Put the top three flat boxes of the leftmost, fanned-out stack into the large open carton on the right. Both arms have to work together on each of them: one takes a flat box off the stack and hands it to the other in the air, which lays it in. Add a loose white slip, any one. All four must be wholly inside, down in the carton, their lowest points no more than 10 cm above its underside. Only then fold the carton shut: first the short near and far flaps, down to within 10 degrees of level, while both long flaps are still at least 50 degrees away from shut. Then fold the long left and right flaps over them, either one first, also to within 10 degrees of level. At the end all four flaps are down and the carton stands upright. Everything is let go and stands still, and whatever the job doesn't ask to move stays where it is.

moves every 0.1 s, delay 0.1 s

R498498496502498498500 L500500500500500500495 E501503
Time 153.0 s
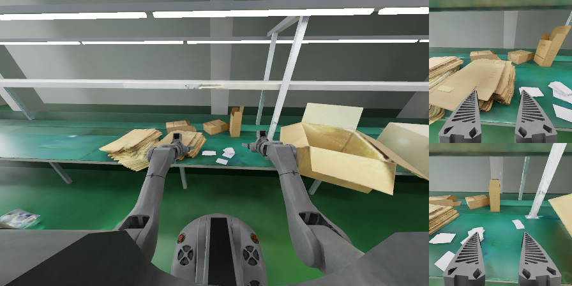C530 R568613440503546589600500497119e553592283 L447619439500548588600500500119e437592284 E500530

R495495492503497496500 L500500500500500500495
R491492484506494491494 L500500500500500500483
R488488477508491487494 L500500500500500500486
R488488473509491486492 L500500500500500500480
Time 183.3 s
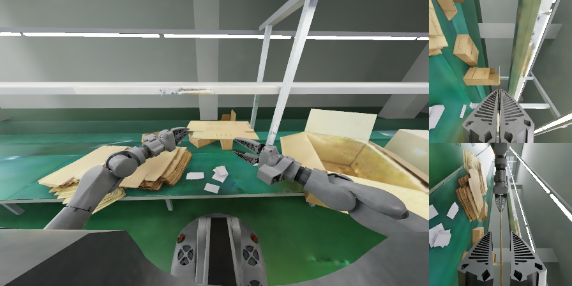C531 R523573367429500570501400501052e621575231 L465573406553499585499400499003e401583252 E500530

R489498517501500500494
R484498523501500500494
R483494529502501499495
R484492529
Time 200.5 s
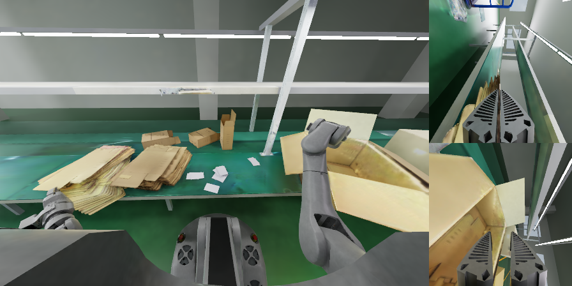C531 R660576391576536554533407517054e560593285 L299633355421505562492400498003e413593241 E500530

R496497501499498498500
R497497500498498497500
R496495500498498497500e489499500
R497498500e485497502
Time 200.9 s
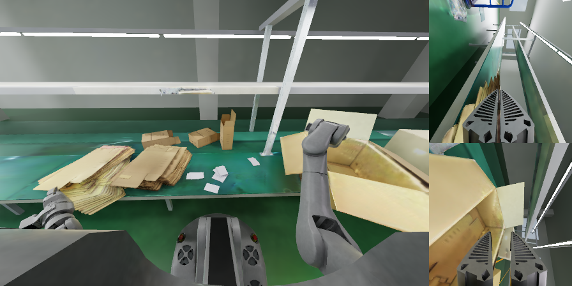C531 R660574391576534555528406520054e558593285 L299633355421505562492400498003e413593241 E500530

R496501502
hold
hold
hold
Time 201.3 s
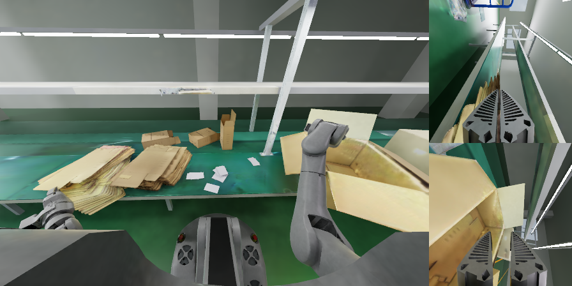C531 R659575391576535555529406520054e555593285 L299633355421505562492400498003e413593241 E500530

hold
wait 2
R495499502500498499500 L500496499
R489499503501495499500 L499492498
R476501507502490499500 L498483495
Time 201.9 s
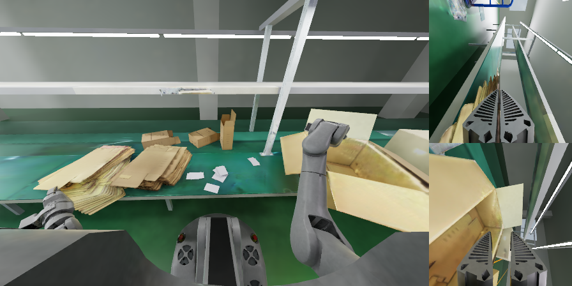C531 R657573392575533558527406519054e555594283 L299631356422505562492400498003e413593240 E500530

R467500509502488498500e493510478 L497477492
R465500509502487498500e493510476 L501475493500500500497
R462502510502486499500 L506477496499501500497
R463501509502486498500 L513479501500503500497
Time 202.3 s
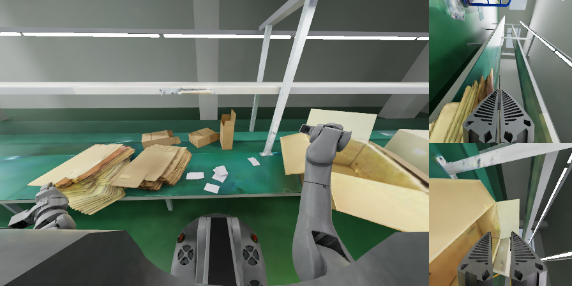C531 R644571395564529571521404520054e554597275 L300622355423505563492400498003e414593235 E500530

R463501509502486498500 L518481504500504500497
R464500509502486498500 L524484507500505500497
R463500509502486498500 L527484509500506500497
R464500509502486497500 L529486510499507500497
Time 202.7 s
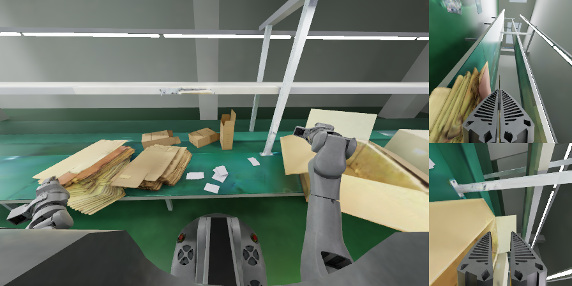C531 R629570399549524584515403519054e555600266 L309614358427505568492400498003e416593229 E500530

R464500509502486497500 L530485511500507501497
R465501506502486498500 L530485512500507501497
R466501505502486498500 L530486512500507500497
R466502503502487498500 L530485512500507500497
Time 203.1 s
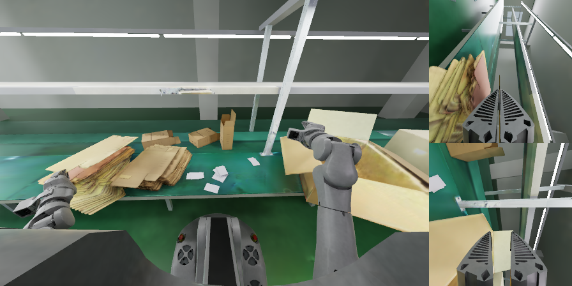C531 R615568403532519593509402517054e558602259 L321607363434504575493400499003e417592224 E500530

R465502501502487498500 L530486512500507500497
R466503499502487499496e515503480 L530486511500507500497
R466503497502488499500 L531487511500507500497
R467504494501488499500 L531487511500507500497
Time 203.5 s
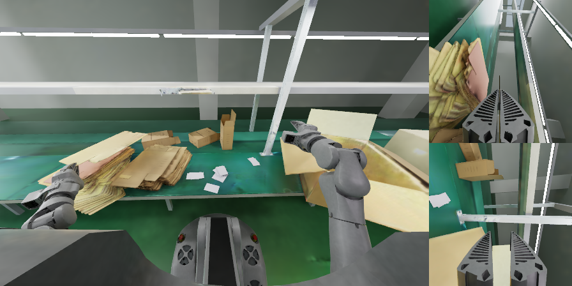C531 R601567403515514598504401514050e563603253 L333601368442503582493400499003e417591221 E500530

R466504493501488499500 L531488511500507500497
R466504491501488499500 L532489511500508501497
R466505489501488500500 L533490511500508501497
R467506486501488500500 L533491511500508500497
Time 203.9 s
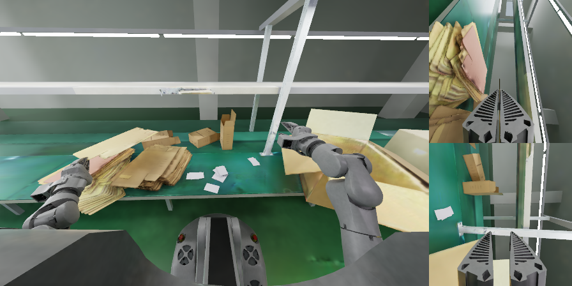C531 R587567400498511599502401511050e567603246 L345596372451502587494400499003e417590218 E500530

R467506484501488500500e513499477 L533491510500508500497
R466507483501489500500 L533491510500508501497
R467507483501489500500 L534492510500508500497
R467507483501489500500 L534493509499509500497
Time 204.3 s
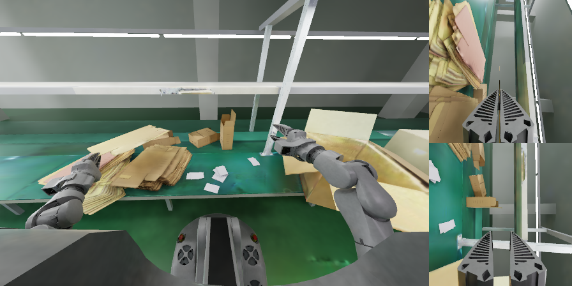C531 R573568393482508598501400508050e570603239 L359593377461502592494400499003e416589216 E500530

R467507483500489500500 L534493509500509501497
R467507482500488501500 L534494509500509501497
R467505482501488501500 L535494509500509500497
R467508483501489500500 L535494509500508501497
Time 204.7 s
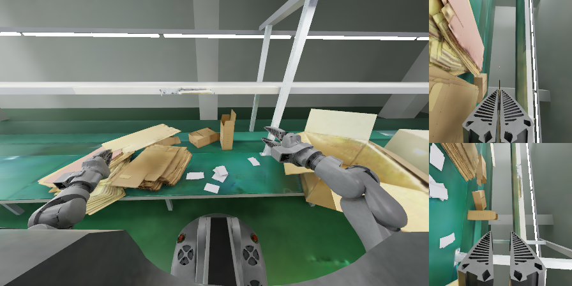C531 R560568387466506594500400506050e574602234 L372590381473501596495400500003e415587215 E500530

R468508483500489500500e514496488 L535494509500508501497
R467508482500488501500e515496490 L534493509500509501497
R466508482500488500500 L535493509500509500497
R465508482500489500500 L536494509500509500497
